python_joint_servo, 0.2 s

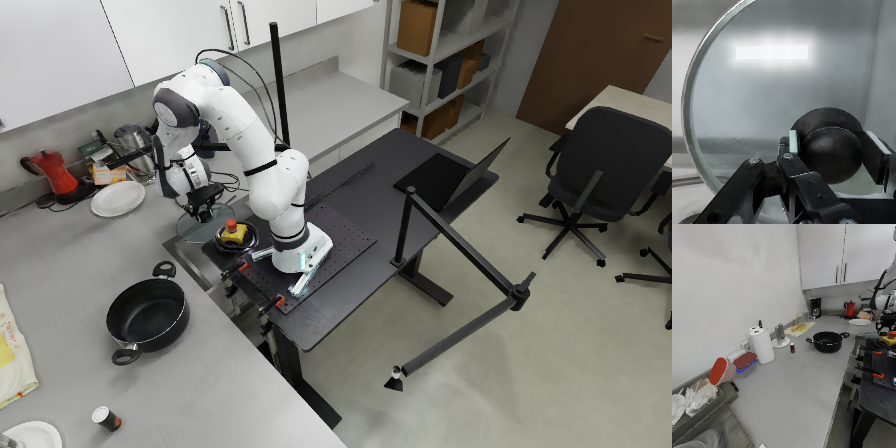R joints -63 29 -12 -138 27 165 -9, 79 -455 83, 0 4 -100, 100 -1 0, 46. Camera 498 707 1187, -50 -48 -72, -70 72 0
arm.servo_j([-1.107, 0.512, -0.216, -2.415, 0.465, 2.883, -0.155])
arm.gripper.move(0.046)

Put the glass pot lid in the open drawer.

arm.servo_j([-1.108, 0.489, -0.216, -2.470, 0.465, 2.876, -0.162])
arm.gripper.move(0.006)
